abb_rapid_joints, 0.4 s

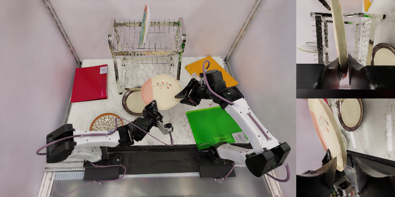R joints 20 65 67 -47 -22 57, 238 -111 272, 47 60 -65, -22 -63 -74, 40. L joints -73 68 30 32 -35 80, 221 14 249, 78 -61 -9, -14 -4 -99, 12. Camera -185 47 970, 52 0 -85, -2 -100 -1
T_ROB_R: MoveAbsJ [20.1,64.9,66.9,-46.9,-22.2,56.9], vmax, fine, tool0;
T_ROB_R: g_MoveTo 40.5;
T_ROB_L: MoveAbsJ [-73.2,67.8,29.9,32.4,-34.9,80.4], vmax, fine, tool0;
T_ROB_L: g_MoveTo 11.9;

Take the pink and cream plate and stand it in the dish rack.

T_ROB_R: MoveAbsJ [13.1,60.7,69.2,-53.5,-28.3,50.5], vmax, fine, tool0;
T_ROB_R: g_MoveTo 35.0;
T_ROB_L: MoveAbsJ [-73.1,67.7,29.4,33.6,-34.9,80.8], vmax, fine, tool0;
T_ROB_L: g_MoveTo 0.0;
